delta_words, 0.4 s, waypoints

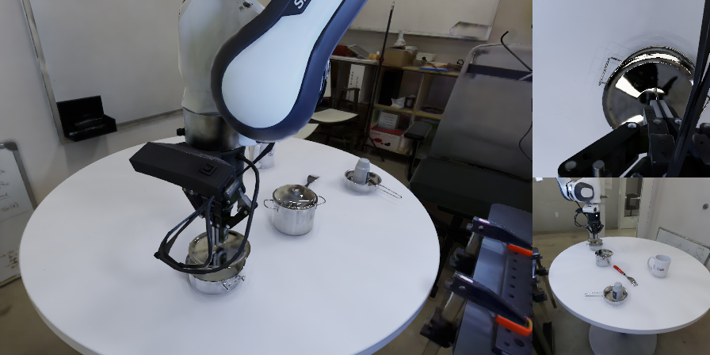R -58 328 416, 0 100 0, -87 0 49, 2. Camera 414, 2 46 89, 100 -5 0

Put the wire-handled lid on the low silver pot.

R left 5 down 9 cw 1 close 1
